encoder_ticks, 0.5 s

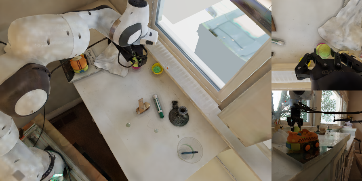R joints 4 18 -4 -104 1 123 16, 636 0 52, 0 0 -100, 27 96 0, 63. Camera 203 -356 811, 35 29 -89, 65 -76 1
2090,2254,2001,866,2062,3444,2227,63

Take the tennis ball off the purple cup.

2062,2192,1994,826,2060,3422,2192,23
